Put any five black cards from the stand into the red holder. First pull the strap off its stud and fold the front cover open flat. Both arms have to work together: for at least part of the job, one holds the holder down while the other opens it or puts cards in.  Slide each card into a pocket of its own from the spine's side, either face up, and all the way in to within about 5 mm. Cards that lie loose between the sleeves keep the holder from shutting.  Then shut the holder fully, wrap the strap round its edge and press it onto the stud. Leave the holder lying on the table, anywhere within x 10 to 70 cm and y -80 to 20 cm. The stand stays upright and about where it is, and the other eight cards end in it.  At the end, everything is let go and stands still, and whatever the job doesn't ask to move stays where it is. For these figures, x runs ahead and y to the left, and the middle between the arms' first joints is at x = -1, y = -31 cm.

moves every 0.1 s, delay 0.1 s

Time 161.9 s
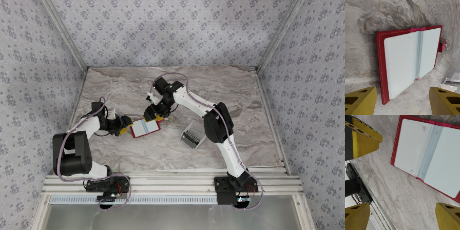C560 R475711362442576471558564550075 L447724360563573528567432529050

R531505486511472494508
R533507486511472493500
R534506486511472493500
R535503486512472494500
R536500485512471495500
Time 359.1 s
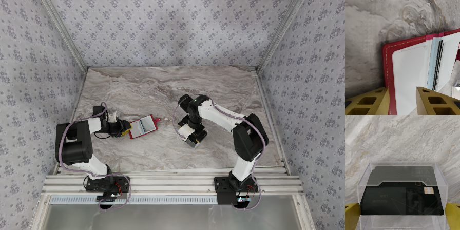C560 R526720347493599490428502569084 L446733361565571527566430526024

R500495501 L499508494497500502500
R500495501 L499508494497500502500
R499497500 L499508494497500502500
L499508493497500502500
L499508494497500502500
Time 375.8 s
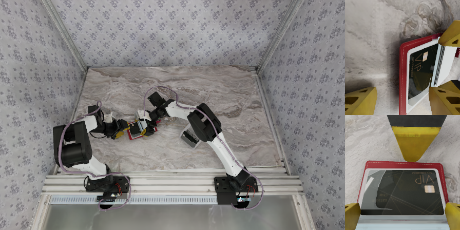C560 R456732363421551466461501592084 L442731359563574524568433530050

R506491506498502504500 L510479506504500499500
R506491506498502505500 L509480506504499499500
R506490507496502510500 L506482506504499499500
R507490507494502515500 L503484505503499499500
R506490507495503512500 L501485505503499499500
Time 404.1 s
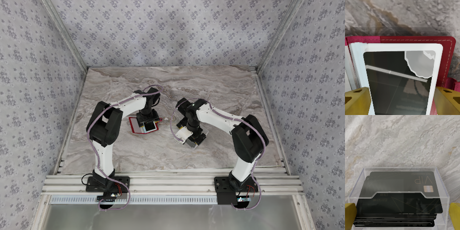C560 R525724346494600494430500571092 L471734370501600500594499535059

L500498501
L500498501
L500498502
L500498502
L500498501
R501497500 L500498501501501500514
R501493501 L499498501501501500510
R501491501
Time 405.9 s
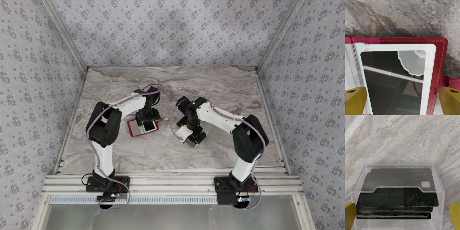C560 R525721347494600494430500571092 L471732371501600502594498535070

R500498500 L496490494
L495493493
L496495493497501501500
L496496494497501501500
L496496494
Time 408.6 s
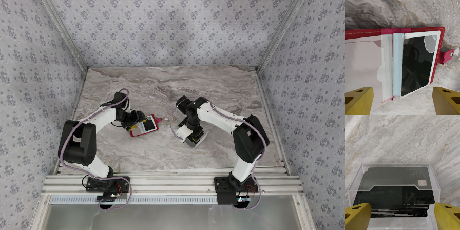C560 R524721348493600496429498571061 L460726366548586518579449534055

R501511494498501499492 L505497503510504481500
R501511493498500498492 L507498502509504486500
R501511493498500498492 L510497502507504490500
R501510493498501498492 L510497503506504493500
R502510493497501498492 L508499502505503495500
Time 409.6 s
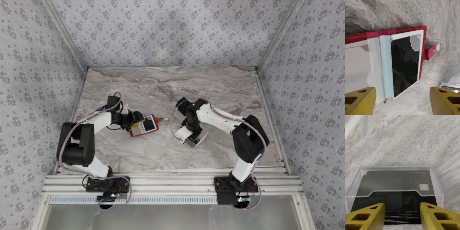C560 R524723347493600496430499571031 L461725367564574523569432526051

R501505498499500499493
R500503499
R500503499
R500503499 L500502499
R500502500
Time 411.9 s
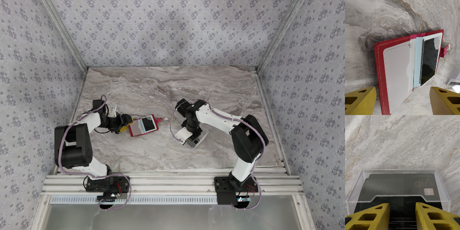C560 R524724346494600495430500571025 L446726364563573526569432526051

R503498500 L501495492
R504497500 L501495493
R503496500 L501496494
R503496499 L501496494
R502496499 L501496495
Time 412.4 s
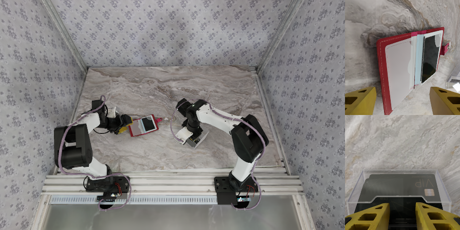C560 R525725346494600495430500571025 L446725363564573525569432525051

R502496499 L500498496
R501496499 L500499498
R501496499
R501496498
R501496498
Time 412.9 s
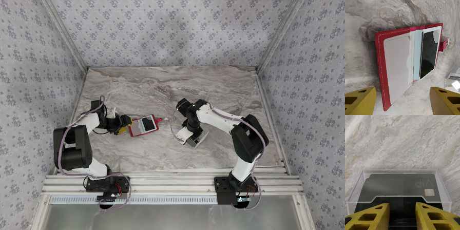C560 R525725346494600495429500571025 L446725362564573524568431525051

R501496499
R501496499
R501496499
R500497500
R499498500
hold
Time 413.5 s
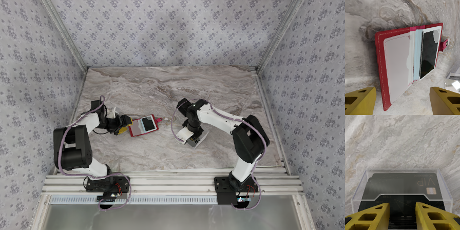C560 R526724346495600494430500571025 L446725362564573524568431525051

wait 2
R502495500499500500500
R504489500
R501483498499500500540
R496476497500499501540
R493480499501499501540
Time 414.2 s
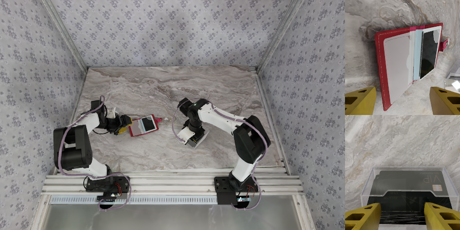C560 R527721345496600493430502571063 L446725362564573524568431525051

R495487499500500501530
R497497499500500501521
R497501501500500501506
R496501502
R496503502
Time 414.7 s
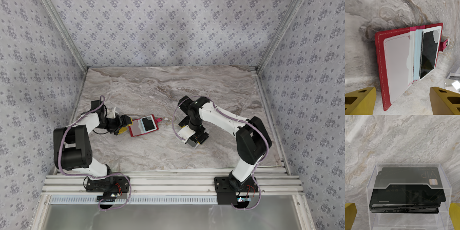C560 R527719345496600493430502571092 L446725362564573524568431525051

R497505503
R497506503
R497508503
R498509504
R498509504
R497508505
R496507504
R496507504
R496507504
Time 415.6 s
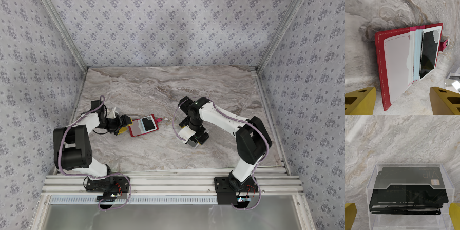C560 R528720345496600493430502571092 L446725362564573524568431525051

R497507504
R497506503
R498505502
R498504501
R499503500
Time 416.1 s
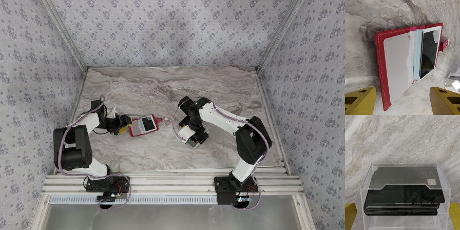C560 R527720346494600495430500571092 L446725362564573524568431525051

R499503499
R500502499
hold
hold
hold
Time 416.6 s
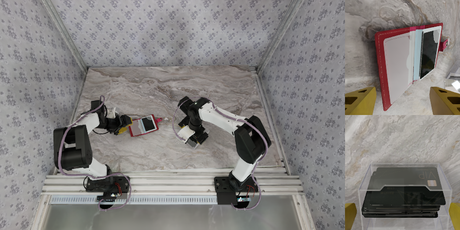C560 R527721346495600494430501571092 L446725362564573524568431525051

R499501499 L504509501500500500495
R499502499 L508515502500500500495
R498502499 L508517501499500500492
R499503499 L507518499499499500492
R499503499 L504518497498499500492
R500504499 L502517496498499500492
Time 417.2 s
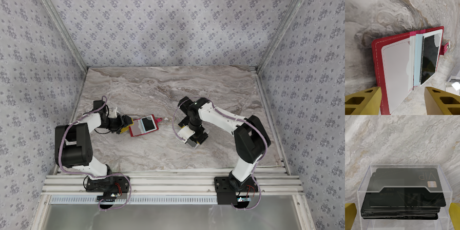C560 R527722346495600494430501571092 L447727363565572525568431525039

R500504500 L502517495498500501492
R500504500 L501518494498500501492
R500503500 L501518493499500501492
R500502500 L501517493498500501494
R500502500 L501516493
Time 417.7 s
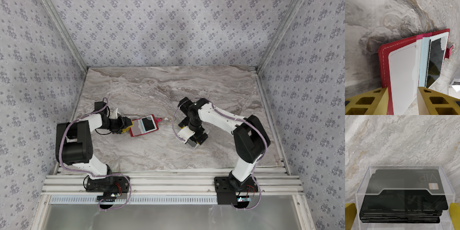C560 R527723346495600494430501571092 L447730364565572525568431525025

R500503500 L500517494
R500503500 L501516493
R500502500 L501517493
L501517493
L501516493
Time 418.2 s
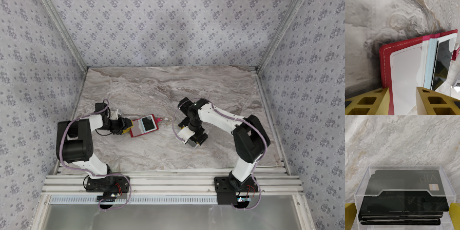C560 R527723346495600494430501571092 L447733364565572525568431525024

L501513493
L501512492
L501512492
L501511492
L501511492
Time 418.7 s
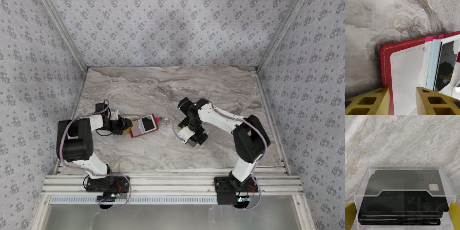C560 R527723346495600494430501571092 L447733364565572525567431525023

L500511492
L500511492
L500511492497500502500
L500511492497500502500
L500511492497500502500
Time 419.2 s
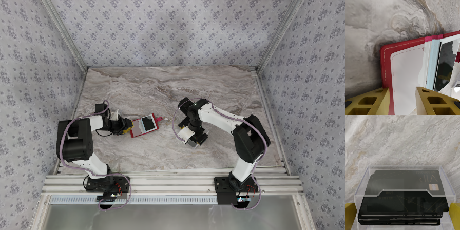C560 R527723346495600494430501571092 L448733364565571526567429524023

L500511492497500502500
L499511492497500502500
R500499500 L499511492496500502500
R500497501 L499511492496500502500
R499497501 L499511492496500502500
R499497502 L499511491496500503500
R499498503 L499511492496500503500
R499498503 L499511492496500503500
R499499503 L499511492496500502500
R499499503 L499511492496500502500
R499500503 L499511491496500503500
R499500503 L499511492496500503500
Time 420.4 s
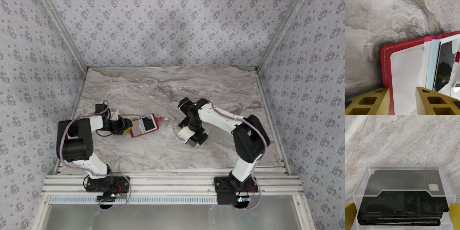C560 R527724346494600493429501571092 L448733364566570527566429524023

R499500503 L499511492496500502500
R499500503 L499511492496500502500
R499500502 L499511492496500503500
R499500502 L499511492496500503500
R499500502 L499511492496500502500
L499511492496500502500
L499511491496500503500
L499511492496500503500
L499511492496500502500
L499511492496500502500
L499511492496500503500
L499511491496500503500
L499511492496500503500
R500499501500500500495 L499511491496500503500
R499500500500500500495 L499511492496500502500
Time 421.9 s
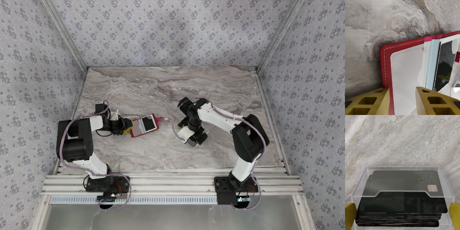C560 R526724347494600493429501571091 L448733364566570527566429524023

R499500500500500500495 L499511491496500502500
L499511491496500503500
L499511491496500503500
L499511492496500503500
L499511491496500502500
L499511491496500503500
L499511491496500503500
L499511492496500503500
L499511491496500503500
L499511491496500503500
L499511491496500503500
L499511491496500503500
L499511492496500503500
L499511491496500503500
L499511491496500503500
L499511492496500503500
L499511491496500503500
L499511491496500503500
L499511491496500503500
R500501499 L499511491496500503500
L499511492496500503500
R500501500500500500495 L499511491496500503500
R500501500500500500495 L499511491496500503500
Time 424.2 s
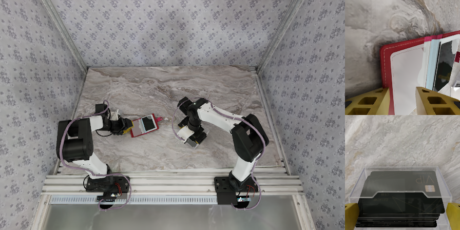C560 R526724347494600493430501571086 L448733364566570527566429524023

R500501500500500500495 L499511492496500503500
L499511491496500503500
L499511491496500503500
L499511491496500503500
L499511492496500503500
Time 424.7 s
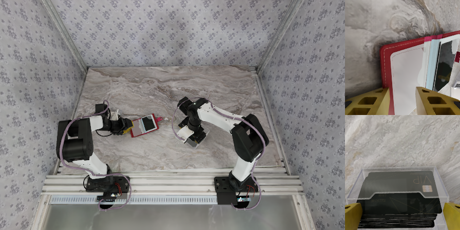C560 R526724347494600493430500571081 L448733364566570527566429524023

L499511491496500503500
L499511491496500503500
L499511491496500503500
L499511491496500503500
L499511491496500503500
L499511491496500503500
L499511491496500503500
L499511491496500503500
L499511491496500503500
L499511491496500503500
L499511491496500503500
L499511491496500503500
L499511491496500503500
L499511491496500503500
L499511491496500503500
L499511492496500503500
R501500499500500500507 L499511491496500503500
R501499499499500500507 L499511491496500503500
R501499499500500500505 L499511491496500503500
R499497501 L499511491496500503500
R499497501 L499511491496500503500
R500497501 L499511491496500503500
R500497501 L499511491496500503500
R500497501501499500500 L499511491496500503500
R500498500 L499511491496500503500
R500498501500498501500 L499511491496500503500
R500498501 L499511491496500503500
R500498501 L499511491496500503500
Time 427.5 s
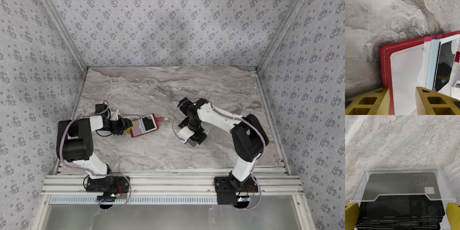C560 R527724347494600493430501571086 L448733364566570527566429524023

R500498500 L499511491496500503500
R500498501 L499511491496500503500
R500498501 L499511491496500503500
L499511491496500503500
R500498501 L499511491496500503500
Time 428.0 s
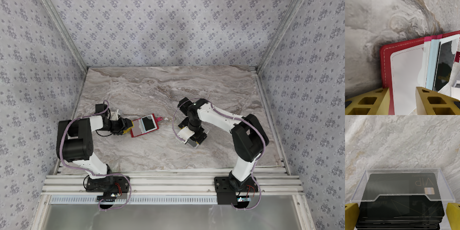C560 R527724347494600493428501570086 L448733364566570527566429524023

L499511491496500503500
L499511491496500503500
L499511491496500503500
L499511491496500503500
L499511491496500503500
L499511491496500503500
L499511491496500503500
R500499501 L499511491496500503500
R500499501501500500500 L499511491496500503500
L499511491496500503500
L499511491496500503500
L499511491496500503500
L499511491496500503500
L499511491496500503500
L499511491496500503500
L499511491496500503500
L499511491496500503500
L499511491496500503500
L499511491496500503500
L499511491496500503500
L499511491496500503500
L499511491496500503500
L499511491496500503500
R500500501500499500500 L499511491496500503500
L499511491496500503500
R500500500500498500500 L499511491496500503500
L499511491496500503500
L499511491496500503500
L499511491496500503500
L499511491496500503500
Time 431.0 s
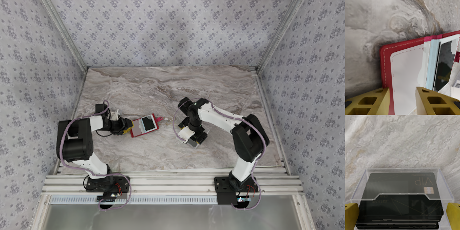C560 R527724347494600493427501569087 L448733364566570527566429524023

L499511491496500503500
L499511491496500503500
L499511491496500503500
L499511491496500503500
L499511491496500503500
L499511491496500503500
L499511491496500503500
L499511491496500503500
L499511491496500503500
L499511491496500503500
L499511491496500503500
L499511491496500503500
R500500501 L499511491496500503500
L499511491496500503500
L499511491496500503500
L499511491496500503500
L499511491496500503500
L499511491496500503500
L499511491496500503500
L499511491496500503500
L499511491496500503500
L499511491496500503500
L499511491496500503500
L499511491496500503500
L499511491496500503500
L499511491496500503500
L499511491496500503500
L499511491496500503500
L499511491496500503500
R501501500 L499511491496500503500
R501501501 L499511491496500503500
L499511491496500503500
L499511491496500503500
L499511491496500503500
L499511491496500503500
L499511491496500503500
L499511491496500503500
L499511491496500503500
L499511491496500503500
L499511491496500503500
L499511491496500503500
L499511491496500503500
L499511491496500503500
L499511491496500503500
L499511491496500503500
L499511491496500503500
R500501500 L499511491496500503500
R500501499 L499511491496500503500
L499511491496500503500
L499511491496500503500
L499511491496500503500
L499511491496500503500
L499511491496500503500
L499511491496500503500
L499511491496500503500
L499511491496500503500
L499511491496500503500
L499511491496500503500
L499511491496500503500
L499511491496500503500
L499511491496500503500
L499511491496500503500
L499511491496500503500
L499511491496500503500
L499511491495500503500
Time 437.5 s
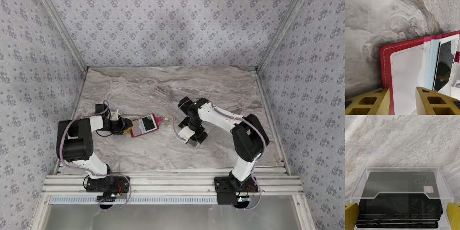C560 R527724347494600493427501568087 L448733364566570527566429524023

L499511491496500503500
L499511491496500503500
L499511491496500503500
R499500501500500501495 L499511491496500503500
R499500501500500501495 L499511491496500503500
R499500501500500501495 L499511491496500503500
L499511491495500503500
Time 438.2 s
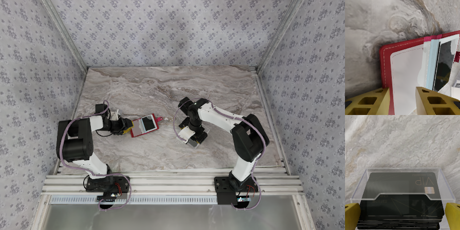C560 R527724347494600492427501568084 L448733364566570527566429524023

L499511491496500503500
L499511491496500503500
R499500501501500500508 L499511491495500503500
L499511491495500503500
L499511491496500503500
L499511491496500503500
L499511491496500503500
L499511491496500503500
L499511491495500503500
L499511491495500503500
L499511491496500503500
L499511491496500503500
L499511491495500503500
L499511491496500503500
L499511491496500503500
R501498500 L499511491495500503500
R501497501 L499511491495500503500
R502493501 L499511491495500503500
R503490502 L499511491496500503500
R504485504 L499511491496500503500
R505480505 L499511491495500503500
R505480505 L499511491495500503500
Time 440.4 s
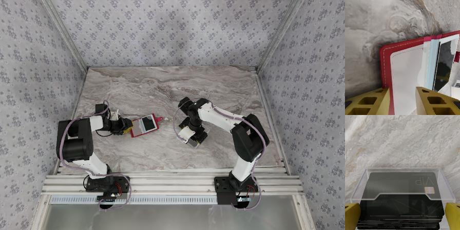C560 R527724347494600493427501568084 L448733364566570527566429523023

R504481502 L499511491495500503500
R504484499 L499511491496500503500
R504485497 L499511491495500503500
R504485498 L499511491495500503500
R504485498 L499511491495500503500
